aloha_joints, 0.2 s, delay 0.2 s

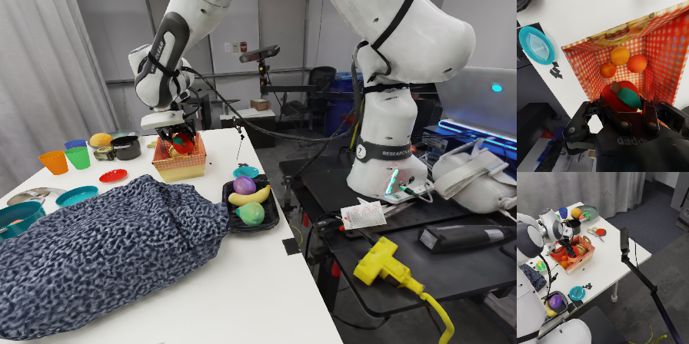R joints -1 45 -34 -99 9 136 66, 543 -391 101, -16 -25 -95, 98 -18 -12, 69. Camera 412 474 418, -16 -86 -48, -98 20 -3
[-0.022, 0.787, -0.589, -1.720, 0.160, 2.375, 1.153, 0.78]

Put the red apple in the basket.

[-0.069, 0.874, -0.542, -1.684, 0.196, 2.461, 1.154, 0.32]
